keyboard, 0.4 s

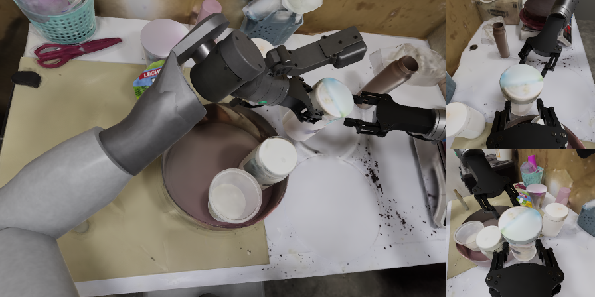R 363 447 296, -90 35 27, 29 2 96, 51. L 266 432 294, 79 56 25, 30 0 -95, 48. Camera 695, 20 90 38, 98 -21 0

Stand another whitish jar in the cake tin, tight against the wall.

R> a54 f1 w33 q13 x2 L> a50 w15 q13 x2
